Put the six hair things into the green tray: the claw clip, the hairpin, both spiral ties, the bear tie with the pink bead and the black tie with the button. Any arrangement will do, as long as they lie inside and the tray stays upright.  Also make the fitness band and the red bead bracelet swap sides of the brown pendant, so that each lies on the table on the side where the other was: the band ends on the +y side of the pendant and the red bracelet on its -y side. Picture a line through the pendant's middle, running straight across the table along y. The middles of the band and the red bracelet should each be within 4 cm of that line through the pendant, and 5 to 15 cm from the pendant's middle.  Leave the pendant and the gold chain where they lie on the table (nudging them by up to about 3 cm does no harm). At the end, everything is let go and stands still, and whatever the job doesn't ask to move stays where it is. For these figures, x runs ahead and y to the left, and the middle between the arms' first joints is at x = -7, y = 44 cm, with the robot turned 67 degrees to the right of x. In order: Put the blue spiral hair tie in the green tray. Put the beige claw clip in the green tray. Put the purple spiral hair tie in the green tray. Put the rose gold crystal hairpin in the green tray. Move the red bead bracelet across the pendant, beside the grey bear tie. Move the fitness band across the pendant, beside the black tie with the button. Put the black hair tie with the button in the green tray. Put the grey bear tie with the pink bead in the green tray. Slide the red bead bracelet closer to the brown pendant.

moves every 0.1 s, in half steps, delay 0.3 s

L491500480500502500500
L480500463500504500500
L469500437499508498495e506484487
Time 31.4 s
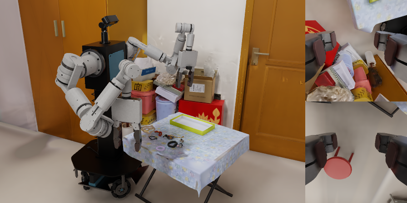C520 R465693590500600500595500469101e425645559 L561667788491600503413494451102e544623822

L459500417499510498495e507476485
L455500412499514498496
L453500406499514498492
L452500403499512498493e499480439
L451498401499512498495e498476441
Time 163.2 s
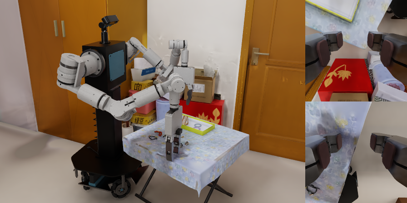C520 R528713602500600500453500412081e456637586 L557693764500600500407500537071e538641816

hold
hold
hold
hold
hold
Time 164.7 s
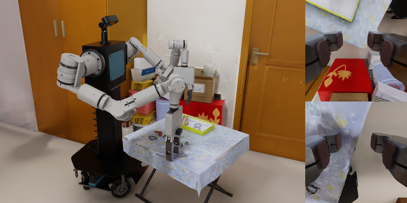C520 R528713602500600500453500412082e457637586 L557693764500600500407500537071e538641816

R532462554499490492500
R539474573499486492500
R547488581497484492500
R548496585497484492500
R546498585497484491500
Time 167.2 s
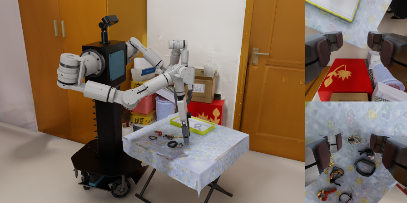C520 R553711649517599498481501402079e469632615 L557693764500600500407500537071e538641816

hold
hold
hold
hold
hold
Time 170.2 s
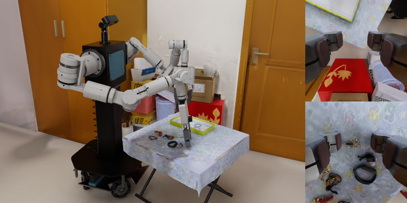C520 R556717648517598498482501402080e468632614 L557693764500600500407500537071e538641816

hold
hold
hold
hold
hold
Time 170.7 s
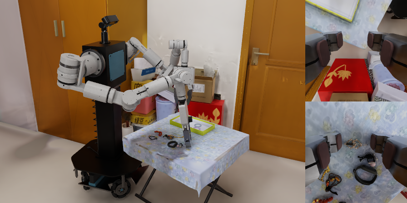C520 R556717648517598498482501402081e468632614 L557693764500600500407500537071e538641816

hold
R500502500498500501500
hold
hold
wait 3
R500502500498500501500
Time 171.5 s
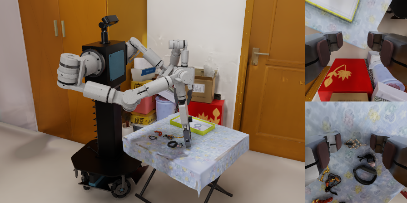C520 R556718648517598498482501402081e468632614 L557693764500600500407500537071e538641816

R499502498496500501500
hold
hold
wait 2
R502502499502500499491
R502502499502498499491
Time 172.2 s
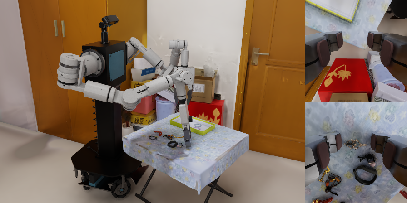C520 R556717648517598496483499402081e469631615 L557693764500600500407500537071e538641816

R499502498502500499494
R500502500502500499492
R500502500500500500496
hold
R501502496500502500506
R498502490
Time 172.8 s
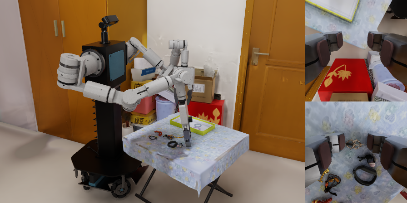C520 R556718648517598497483500401061e468632614 L557693764500600500407500537071e538641816

R495500481500506500500
R495500474500510500500
R498500484
R496500484502506499500e495500481
R494500477502508499500e493504475
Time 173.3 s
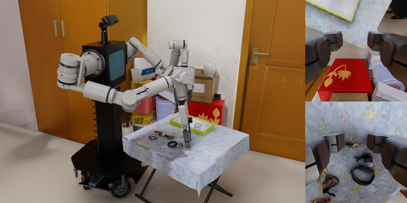C520 R555718645517598496479500402058e468632613 L557693764500600500407500537071e538641816

R493502470500508500500
R496502484
R496500484500506500500
R491500476500508500500
R492502473500508500500
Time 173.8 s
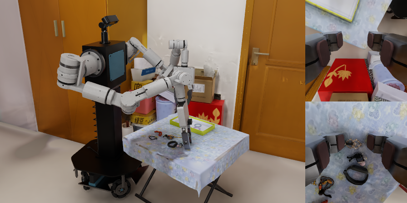C520 R554718640517598496473500404058e467633609 L557693764500600500407500537071e538641816

R495502481500508500500
R493502481500508500500
R491500476500508500500
R490500474500508500500
R492500479500506500500
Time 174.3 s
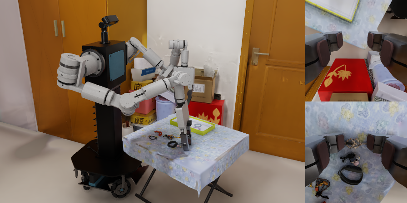C520 R552718634516598494466500406058e465634606 L557693764500600500407500537071e538641816

R491502480500506500500
R489502476500508500500
R489502474503510501500
R491500482503506501500
R491500480501506502500
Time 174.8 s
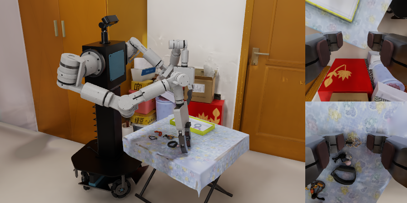C520 R550718628516598493460500408058e464636602 L557693764500600500407500537071e538641816

R487502477501508504500
R487502475502508506500
R491500480501506504500
R491500480501506502500
R487502477503508503500
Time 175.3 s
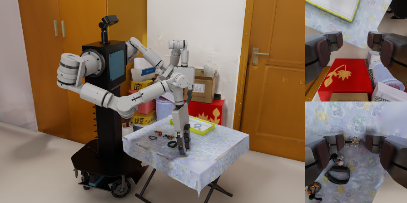C520 R547718623513599494453500412058e463636599 L557693764500600500407500537071e538641816

R487502475503508503500
R489500481501506502500
R489500483501506504500
R486502480503508503500
R485500476503508503500
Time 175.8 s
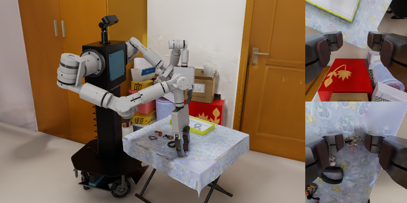C520 R544718617510599494448500415058e462636596 L557693764500600500407500537071e538641816

R487500481501506504500
R488500483501506504500
R486500480503506503500
R485500478503506503500e493510492
R489502483503506501500e494510496
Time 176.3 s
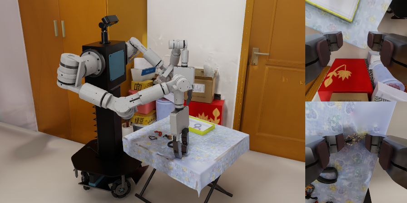C520 R540718612506600496442500418058e461635593 L557693764500600500407500537071e538641816

R489502487503506501500
R489502487
R489502487503504501500
R490502489503504503500
R491500488
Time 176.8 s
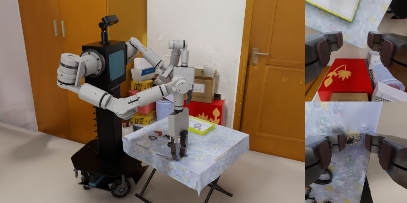C520 R537719606504600497438500421057e459636591 L557693764500600500407500537071e538641816

R492500490501504502500
R495500493
R495500493
R493502492500502500500
R494502494
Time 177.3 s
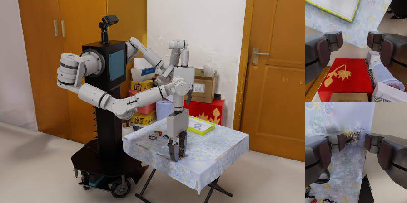C520 R535719604502600499436500423058e459636589 L557693764500600500407500537071e538641816

R496500495503502501500
R495500493
R495500493
R496500495
R497502497500502500500
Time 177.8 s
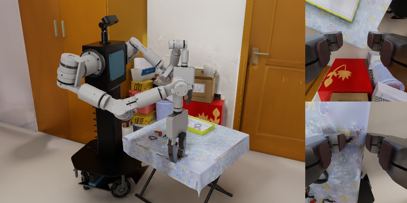C520 R533719602501600500434500425058e458637588 L557693764500600500407500537071e538641816

R497502497
R497500497
hold
R499500496
R497502497500502500500
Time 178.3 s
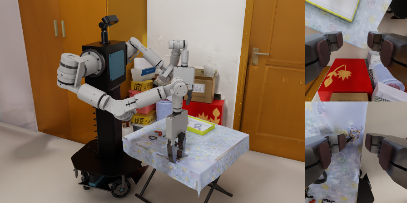C520 R532719601501600500434500425058e457637587 L557693764500600500407500537071e538641816

R497502497
R496500495
R496500495
R497500497
R497500497500502500500
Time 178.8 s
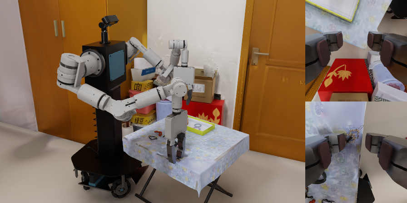C520 R532719601501600500433500426058e457637587 L557693764500600500407500537071e538641816

hold
hold
hold
hold
hold
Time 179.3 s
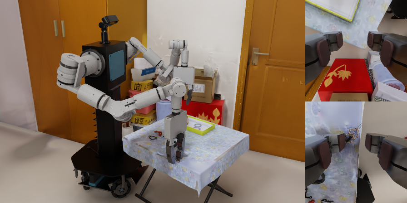C520 R531719600501600500432500426058e456637586 L557693764500600500407500537071e538641816

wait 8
R500486500500496500500
R502472499500492500500
R506472500499480498500
R510476498499472498500
R508484497500470500500
R508490499499468498500
R508496499499466498500
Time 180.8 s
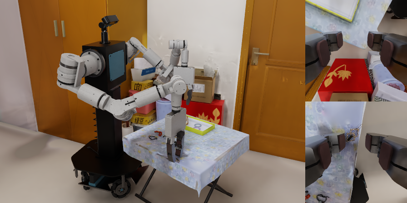C520 R531715599501600499441500419058e457636585 L557693764500600500407500537071e538641816

R508498497500466500500
R509498497499468498500e503504509
R510498498499468498500e503508509
R510498505501468497500
R509500501499468498500
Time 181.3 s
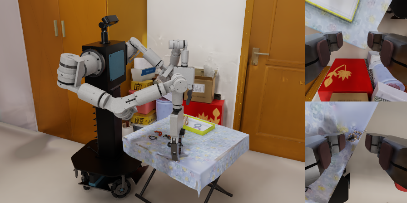C520 R533713598502600499469500405058e458633585 L557693764500600500407500537071e538641816

R506500500500474500500
R506500498500480500500
R504500499499490498500
hold
hold
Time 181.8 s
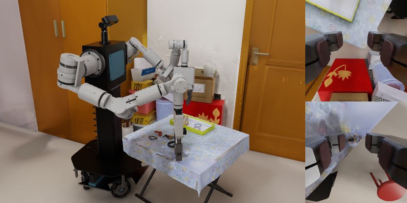C520 R535713599503600500498500400058e458633586 L557693764500600500407500537071e538641816

hold
hold
R501500502500492500471
R501502504500486500471
R501502504500484500500
R501502502500490500505
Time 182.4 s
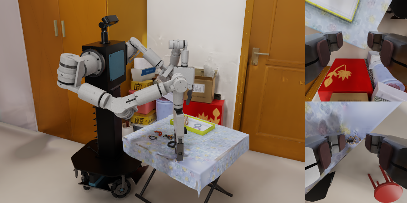C520 R536712599504600500501500400044e458633585 L557693764500600500407500537071e538641816

R501502502500492500500
R501502504501486502500e504504511
R501502502501484502500e505504513
R501502504500490500500
R499504503
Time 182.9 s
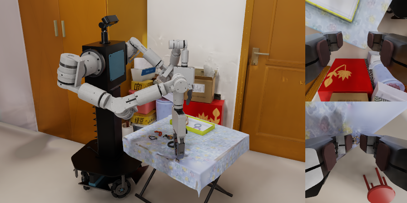C520 R536713599504600500514500401026e458633585 L557693764500600500407500537071e538641816

R499504503
R500504500
R500504500
R500504500500500500505
R500506500
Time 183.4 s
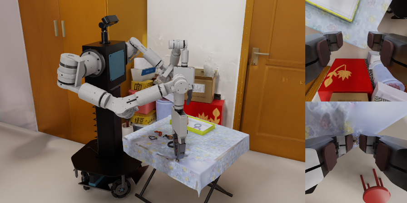C520 R536714600503600501519500402024e459634587 L557693764500600500407500537071e538641816

R500504500
R500504500
R500504500
R500504500
R500504500
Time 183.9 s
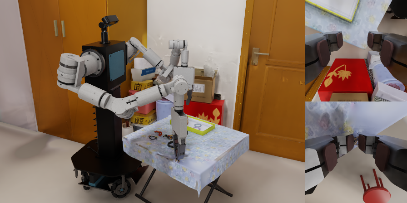C520 R536715600503600501519500402024e458634587 L557693764500600500407500537071e538641816

R500506500
R500506500
R498504501500500500505
hold
R500504500
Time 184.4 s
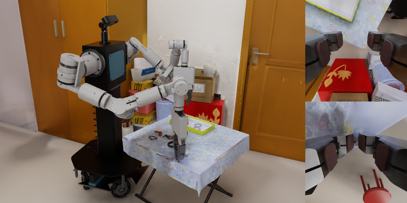C520 R536716600503600501519500402026e458635587 L557693764500600500407500537071e538641816

R500506500
R500504500500500500505
R500504500
hold
R500502500
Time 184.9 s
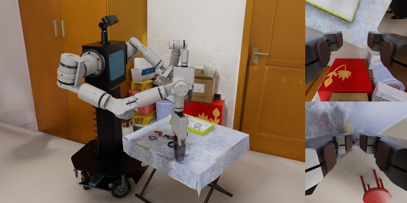C520 R536717600503600501519500402029e458635587 L557693764500600500407500537071e538641816

R500504500
hold
hold
R500502500
hold
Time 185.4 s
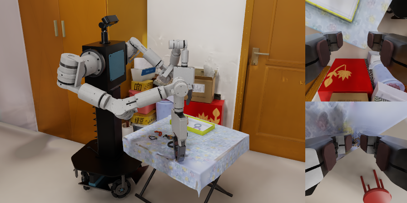C520 R536718600503600501519500402030e458636587 L557693764500600500407500537071e538641816

R500504500
hold
hold
R500504500
R500504500
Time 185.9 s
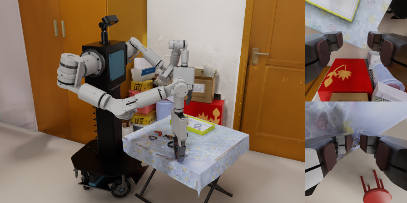C520 R536718600503600501519500402028e458636587 L557693764500600500407500537071e538641816

R500504500
R500500500
R500500500
R500500500
R498498501
R497498499
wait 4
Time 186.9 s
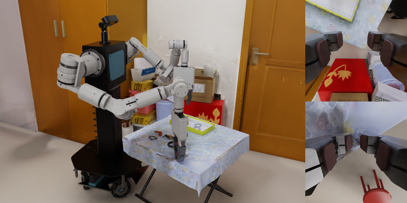C520 R536718600503600501520500402027e458636587 L557693764500600500407500537071e538641816

hold
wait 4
R500500500500504500500
R500500500500508500500
R500500500500516500500
R499502498500524500500
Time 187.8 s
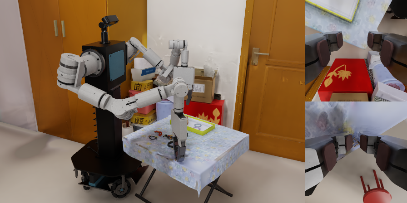C520 R536718600503600501519500402028e458636587 L557693764500600500407500537071e538641816

R499502498502526499500
R499500498503526501500
R499500498501524502500
R499500498500524500500
R497500499500526500500
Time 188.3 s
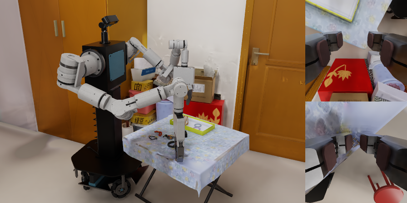C520 R536718600504600501500501400028e458637588 L557693764500600500407500537071e538641816

R499500498500526500500
R500500500501524502500
R497500499501524502500
R499500498500524500500e497494492
R499500498500524500500e499494492
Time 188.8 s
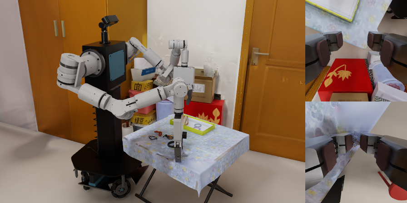C520 R536718599503600500477501403028e458637588 L557693764500600500407500537071e538641816

R498500494501526502500
R499500498501526502500
R499500498500524500500
R498500501500524500500
R497500499501526502500
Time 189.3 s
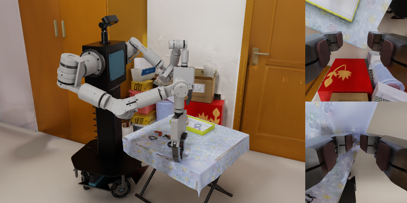C520 R535718598502600501454501411027e458636588 L557693764500600500407500537071e538641816

R499500498501526502500
R500500500501518502500
R500500500500512500500
R500500500500506500500
Re499492492
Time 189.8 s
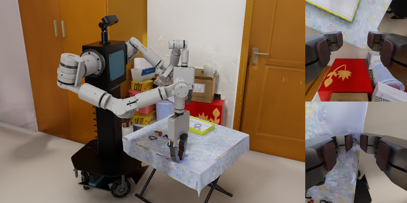C520 R535718598501600500435501424027e459636588 L557693764500600500407500537071e538641816

Re499492492
R499500496
hold
hold
hold
